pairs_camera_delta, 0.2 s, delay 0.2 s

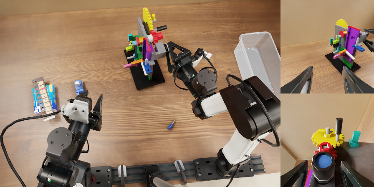R 105 -158 817, -52 -82 23, -5 30 95, 49. L -141 9 691, 26 -84 48, 97 24 -10, 44. Camera 891, -1 -37 -93

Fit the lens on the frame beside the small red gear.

R: position x=-2 y=-2 z=-2 rotation rx=+1.1 ry=+0.7 rz=-0.8 grip=+1 | L: position x=+0 y=+0 z=+0 rotation rx=+0.1 ry=+0.1 rz=+0.0 grip=+1
